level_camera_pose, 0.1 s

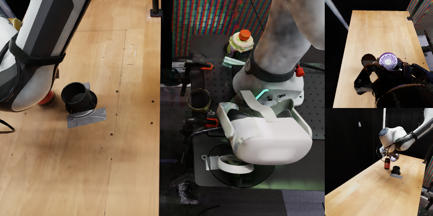R -327 461 347, 4 80 59, 100 -2 -5, 66. Camera 621, 0 89 46, 100 0 0
R418615337504580559600498495066

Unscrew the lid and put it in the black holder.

R424617337506563577600499493026
